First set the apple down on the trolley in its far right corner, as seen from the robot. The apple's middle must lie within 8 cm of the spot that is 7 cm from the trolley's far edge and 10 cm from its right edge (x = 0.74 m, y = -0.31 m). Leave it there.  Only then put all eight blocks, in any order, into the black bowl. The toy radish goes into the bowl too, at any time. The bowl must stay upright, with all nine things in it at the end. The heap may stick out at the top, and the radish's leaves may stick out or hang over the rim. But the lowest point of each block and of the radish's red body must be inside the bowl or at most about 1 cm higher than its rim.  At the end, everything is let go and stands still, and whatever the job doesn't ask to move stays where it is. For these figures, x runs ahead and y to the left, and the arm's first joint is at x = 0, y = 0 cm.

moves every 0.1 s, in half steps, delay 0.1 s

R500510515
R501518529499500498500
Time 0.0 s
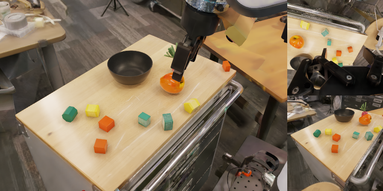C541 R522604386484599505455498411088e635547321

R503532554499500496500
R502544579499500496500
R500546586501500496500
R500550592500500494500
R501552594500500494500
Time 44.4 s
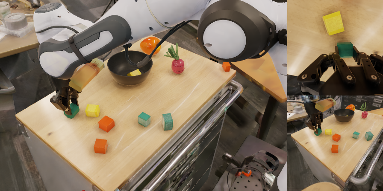C541 R440667420501600500462500408037e543560373

R495512504499500503463
R498512501498500501463
R498512501
R500512500
R500512500
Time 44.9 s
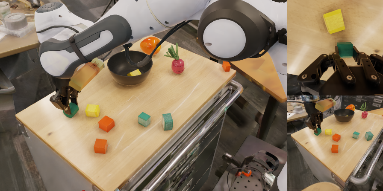C541 R440667421500600500461500408037e543560373

R500512500
R500496500
R500480500
R516456522
R531432545
R549424560
R563422566
R571424563499496496490
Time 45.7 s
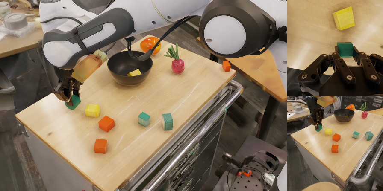C541 R442662428498600501460500408037e544559375

R557440540499494496490
R558446536496494495490
R562450537496494495490
R568450547496494495490
R558454536496494495490
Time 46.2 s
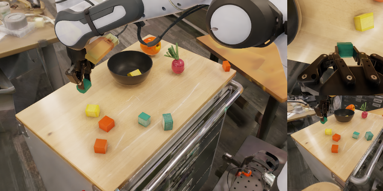C541 R451656442498600502460501408037e549557378

R561454539496494495490
R562452543496494495490
R567450552497494497490
R554454537495496497490
R557456538495496497490
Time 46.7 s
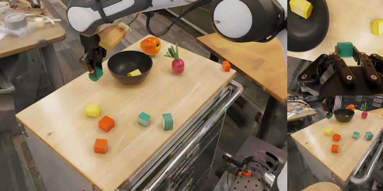C541 R459653453498600502460501408037e552556381

R558458542494494496490
R563456551496494495490
R551460534497494497490
R549464535495494497490
R546468531495494497490
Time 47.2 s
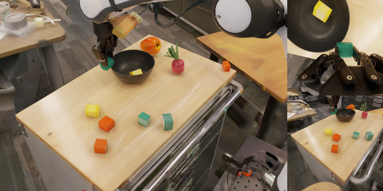C541 R468650464498600502460501408037e555556384

R544470532495496497490
R537472524495496497490
R531476519494494496490
R526478515496494495490
R521480514497494497490
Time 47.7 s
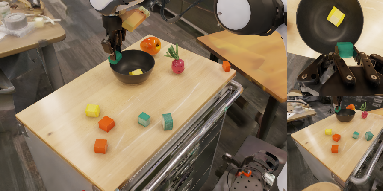C541 R474648471498600501460501408037e557556386

R521482512497494497490
R520482510495496497490
R516480505495496497490
R516484503495496497490
R515486501497494497490
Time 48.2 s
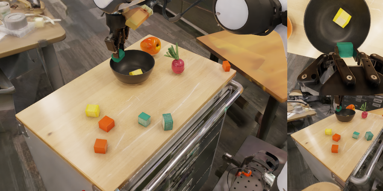C541 R476649475498600502460501409037e557557388

R515488501497494497490
R513486500497494497490
R510484499497494497490
R508482498497496497490
R507480496497496497490
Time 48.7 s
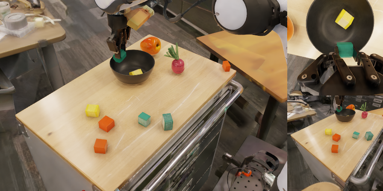C541 R478650476499600501460501408037e557557388

R506478494497496497490
R506478494497496497490
R506480494
R504486494
R502492493
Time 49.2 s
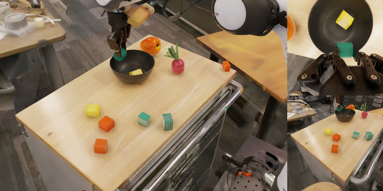C541 R478648476500600500461500408037e557557388

R502496493
R503498495
R503500497
hold
hold
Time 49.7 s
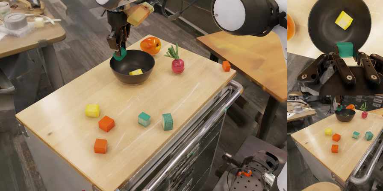C541 R478648476500600500462500408037e557557388

hold
hold
hold
hold
hold
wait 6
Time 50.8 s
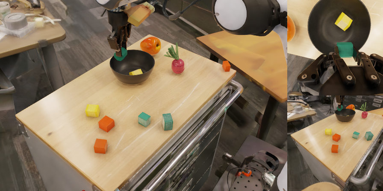C541 R479648475501600500462500408037e557557388

hold
R508506506
R520512510
R522538510
R516562512
R509574508
R501578508
R495566510
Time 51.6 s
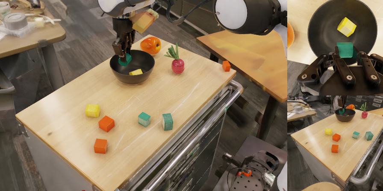C541 R483655475501600499461500408037e558557388

R491554511
R489542512
R489536512
R489526512
R489520512
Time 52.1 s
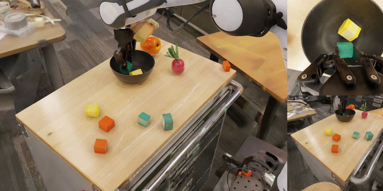C541 R483663475501600499461500408037e556559389

R489514512501498504514
R489512512501498504512
R491510511501500502512
R492508509501500502506
R494504506
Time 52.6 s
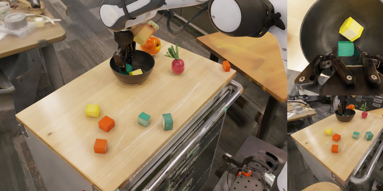C541 R483665476500600499462500408049e556559390

R494500506
R495498504
R497498503
R498498501
hold
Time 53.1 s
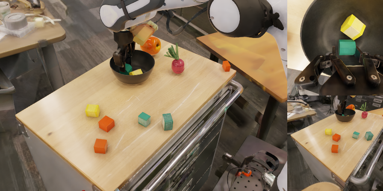C541 R482665477500600500462500408049e556560391

hold
R501484497
R503468497
R501444489499508498500
R500424479497516499500
R494420456497532497500
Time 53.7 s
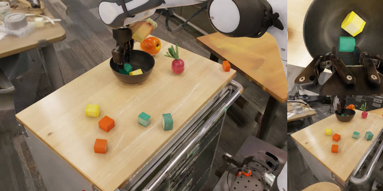C541 R480662478499600501461500408049e556560390

R487424433497544497500
R481442414499552496517
R481460403499556496517
R488476399498556494513
R493484399498558494505
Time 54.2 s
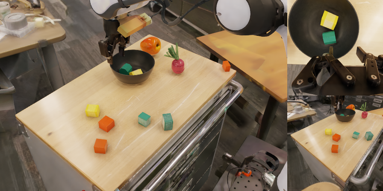C541 R473651468497600500439499421064e557555385

R496490403499558496500
R495492405501558496500
R495496405501558497500
R491500408504558499500
R491504408504558499500
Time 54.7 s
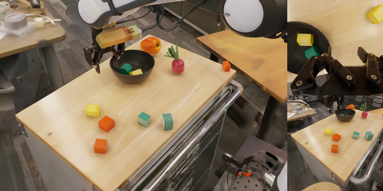C541 R467650451499600499416499445066e556551377

R492506410504558499500
R491508413504558499500
R491508415504558499500
R493510420504556499500
R499512431504550499500
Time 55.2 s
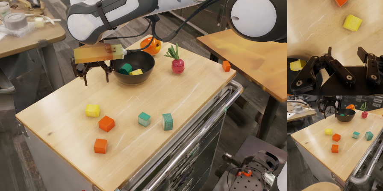C541 R459653433500600499402499480066e555549371

R502510442504542499500
R509510455504536499500
R512508465504532499500
R514506470504526501500
R515504474504522501500
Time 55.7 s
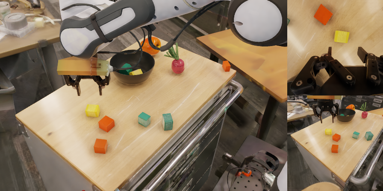C541 R456656425500600499400500498066e554549368

R515504476504520501500
R517500482504516499500
R518502484504512499500
R517504486504510499500
R517508486504510499500
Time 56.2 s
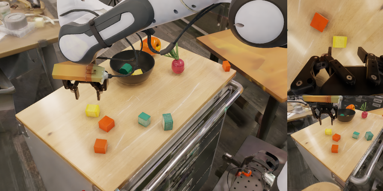C541 R455657422499600499400500506066e553549367

R517506488504508499500
R518504492504508499500
R517500494504506499500
R518500496504506501500
R518498496504506501500
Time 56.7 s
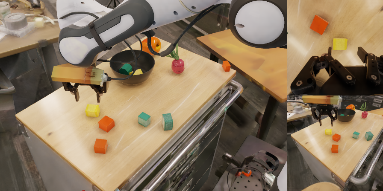C541 R455658421500600499400500507066e553549367

R517498494504506499500
R517496494
R513494496
R508494499
R506498500
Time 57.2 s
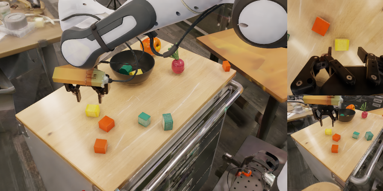C541 R457658420500600500401500510066e554548366

R503500503
hold
R499502503
R497502503
R496502501
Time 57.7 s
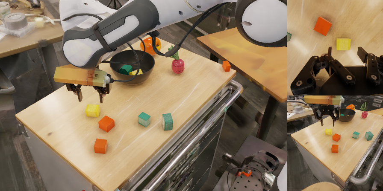C541 R457658420500600501401500510066e555547365

R496502501
R496502501
R496502501
R496502501
R496502501
R495520504
R493540504500498500500
R493558504
R495570504
R496562501
R497552499
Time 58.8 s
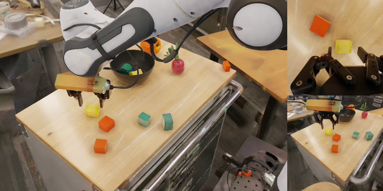C541 R457667421500600502400500510066e552550366

R497530497
R499514496
R499504496497496503460
R498500494497496503460
R500500494497496503460
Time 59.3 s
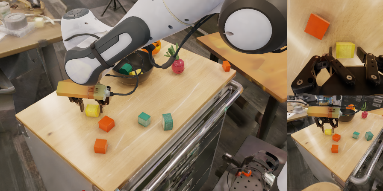C541 R456670422501600502400500510058e550551367

R500502494496496501460
R503502495496498501460
R503500495496498501461
R503500495496500501461
R503500495496500501461
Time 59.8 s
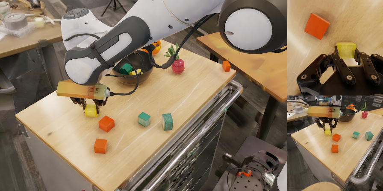C541 R456670422500600502400500508039e550551367

R503502495
R503502495
R503502495
R503502495
R501486497
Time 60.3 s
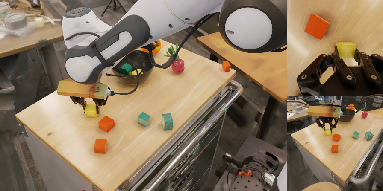C541 R456670421499600500400499508039e550551368

R501472497
R511444513500506500490
R521418531502512499490
R536412553501518497490
R547416569501522496490
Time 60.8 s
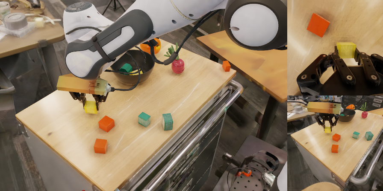C541 R457665423498600501401498510039e552550367

R552428576501524496490
R551442580501524496490
R547452581501526496490
R545458582499526496490
R545460582499526496490
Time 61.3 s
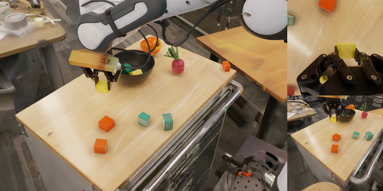C541 R467655436498600501402498522039e559546369

R546462584499524496490
R546462584501524496490
R545464586501524496490
R545468586501526496490
R545470586499526496490
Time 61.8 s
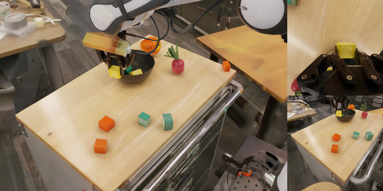C541 R477651451498600501406498534039e561546372

R543476589499526496490
R543480593501524496490
R538486591500524494490
R534490586500522494490
R527492577500520494490
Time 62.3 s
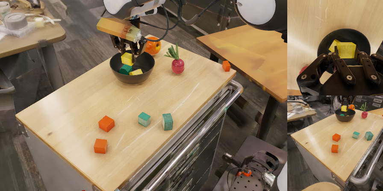C541 R488648467498600501412497547039e562547376

R522494569500518494490
R513494553500514494490
R510494545500514494490
R507494540500512494490
R508494537498512494490
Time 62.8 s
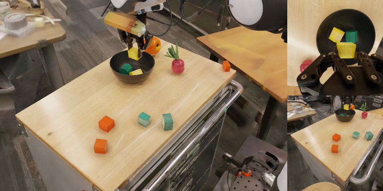C541 R492649474498600501415498552039e561549380

R508494537499510496490
R507494535501510496490
R504492530500508494490
R502496527500508494490
R502500527500506494490
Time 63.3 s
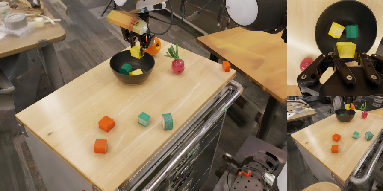C541 R494649478498600501416498555039e561550381

R502500527501506496490
R502498525501506496490
R499494523501506496490
R497492522501504496490
R496490520501504496490
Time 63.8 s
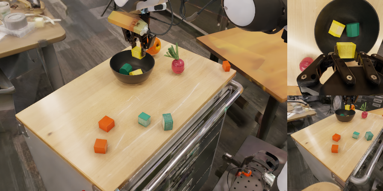C541 R494651479498600500417498556039e561551382

R495490518501504496490
R497490518501504496490
R497492516
R495492512
R496494508
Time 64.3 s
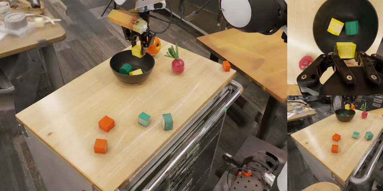C541 R494650481499600500417499557039e560552383

R497496503
hold
hold
hold
hold
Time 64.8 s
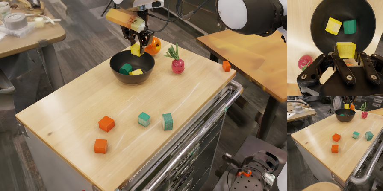C541 R494649482500600500418500557039e558554384

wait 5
R498516501
R493532504
R493562504
R491584505
R490584507
R487572506
R487554504504500505490
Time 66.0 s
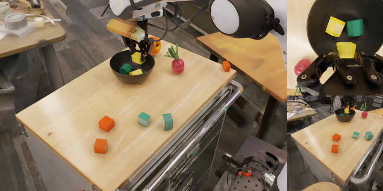C541 R494660481503600499418503557039e556556386

R487540504504498507490
R487524504502498508490
R488514502502500508490
R488508502502498508514
R489506504502498508512
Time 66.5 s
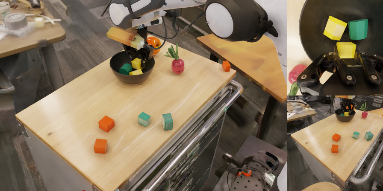C541 R494666482503600500418503557039e554558387

R488506502502498508512
R488506502502498508506
R492506501
R496504501
hold
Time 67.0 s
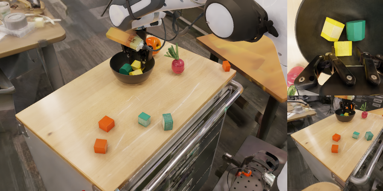C541 R493667482501600501418500557051e554558387

hold
hold
R501496497
R499496496
R499482496
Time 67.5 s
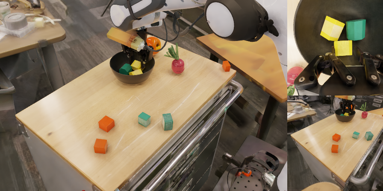C541 R493667482500600501418499557051e555558387

R501466497
R503434497
R504408494
R516412465497492497500
R529426440498484494500
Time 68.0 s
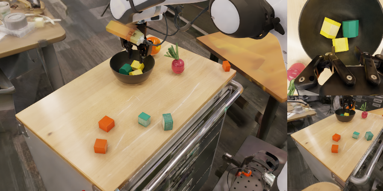C541 R491659482497600502417497556051e557555385

R539448420498478492500
R546470401499474490500
R550482394499472490500
R552486393499472492500
R550490395503472495500
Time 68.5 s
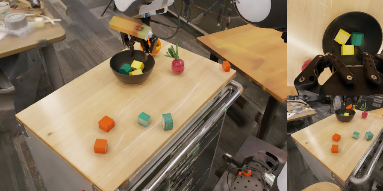C541 R495650469498600500410498544051e565546377

R552494399503472497500
R552496399505472496500
R550498402505472496500
R548498402505472496500
R546498403503470497500
